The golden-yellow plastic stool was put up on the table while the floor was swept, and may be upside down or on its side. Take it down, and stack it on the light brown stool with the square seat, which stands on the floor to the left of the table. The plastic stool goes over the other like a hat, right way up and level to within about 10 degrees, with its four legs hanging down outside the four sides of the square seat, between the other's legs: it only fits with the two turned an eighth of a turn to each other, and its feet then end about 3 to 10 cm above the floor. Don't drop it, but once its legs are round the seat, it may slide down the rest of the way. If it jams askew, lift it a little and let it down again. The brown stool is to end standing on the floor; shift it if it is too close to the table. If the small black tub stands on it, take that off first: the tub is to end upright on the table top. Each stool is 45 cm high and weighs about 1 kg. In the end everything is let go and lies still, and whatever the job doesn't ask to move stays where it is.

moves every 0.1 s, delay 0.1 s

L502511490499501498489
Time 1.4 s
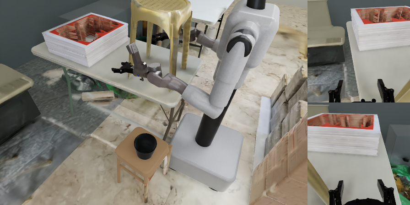C545 R514658580409527531532501595070e646652524 L459657478422526558560501580071e581653398

L504522480499502497489
L504525475499501497493
L505526474498501496500
L506527473498501496500
L505528471498501496500
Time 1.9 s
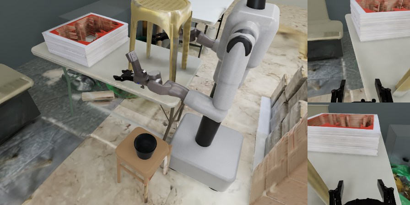C545 R514658580409527531532501595070e646652524 L462667468426531560563499578061e584652392

L507528472498501495500
L507527471498501495500
L507526471498501496500
L507526470498501496500
L509526470498501495500
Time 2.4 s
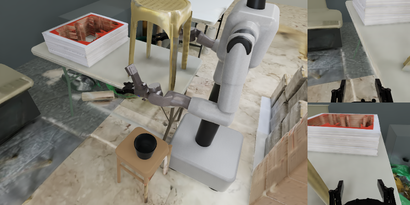C545 R514658580409527531532501595070e646652524 L465680455430538561565496576061e587650384

L509526470498501495500
L509525470498501496500
L510525469498501496500
L510525470498501495500
L510524469498501495500
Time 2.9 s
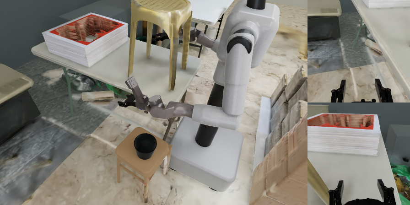C545 R514658580409527531532501595070e646652524 L470692441435545562566493575061e590646377

L511522469498501495500
L512523469498501495500
L512522469498501496500
L512522468498501495500
L513521469498501495500
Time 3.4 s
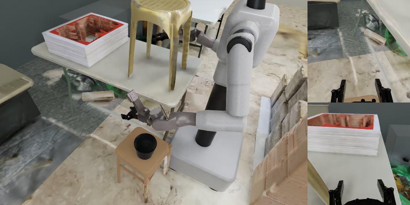C545 R514658580409527531532501595070e646652524 L476703426441552562568489573061e592643370

L513520469498501495500
L514520468498501495500
L513520468497501496500
L514519468497500495500
L516518468498500495500
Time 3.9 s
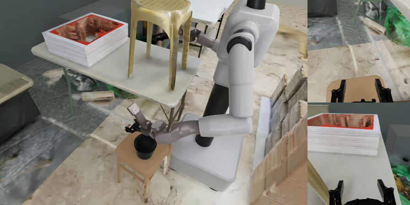C545 R514658580409527531532501595070e646652524 L483712413447558561568486572061e593639365

L515518468498501495500
L516518468498501495500
L515516468498500495500
L515515470498500495500
L510510480498500497500
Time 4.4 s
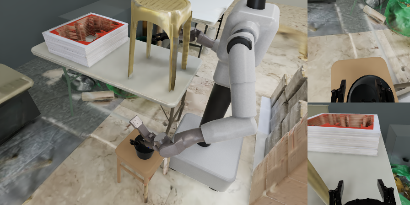C545 R514658580409527531532501595070e646652524 L490720398453564561568482571061e593636361

L508507484499500498500
L508507485499500498500
L508507483
L507505487499500498500
L506504489
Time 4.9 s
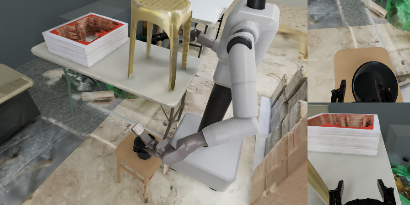C545 R514658580409527531532501595070e646652524 L494723391455567560567481572061e593634360

L504503491
L504504492499500499500
L504503493
L504503493500501498500
L504503493
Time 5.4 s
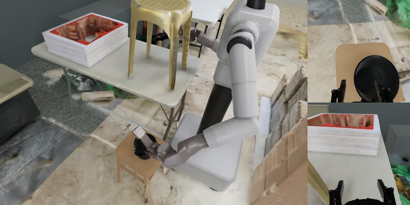C545 R514658580409527531532501595070e646652524 L496724388457568559567480571061e593634359

L501502495
hold
hold
hold
hold
L497512504499500500485
